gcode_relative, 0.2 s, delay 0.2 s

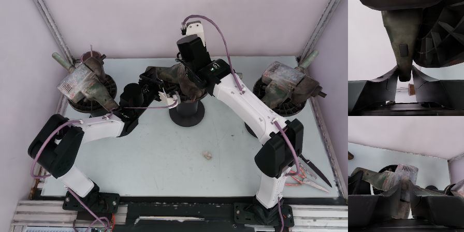R 425 -51 316, 89 6 -46, 14 -98 15, 24. L 431 99 238, 88 -46 -6, -13 -12 -98, 39. Camera -192 -49 967, 52 8 -85, 8 -100 -4

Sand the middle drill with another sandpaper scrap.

T1 G91 G1 X-7.8 Y0.8 Z2.1 A0.7 B0.0 C0.4 S0.0
T2 G91 G1 X0.0 Y0.0 Z0.0 A0.0 B0.0 C0.0 S0.0
